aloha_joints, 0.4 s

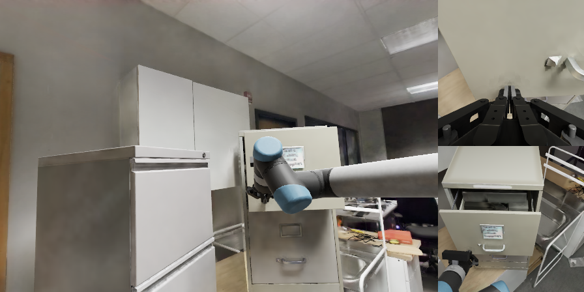R joints -197 -100 106 -146 -117 21, 532 -137 492, 52 -63 -58, -77 -64 0, 1. Camera 59 515 616, 73 -68 10, -68 -74 -5
[-3.438, -1.744, 1.855, -2.546, -2.034, 0.358, 0.02]

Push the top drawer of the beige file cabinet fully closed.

[-3.487, -1.678, 1.801, -2.577, -1.996, 0.324, 0.00]
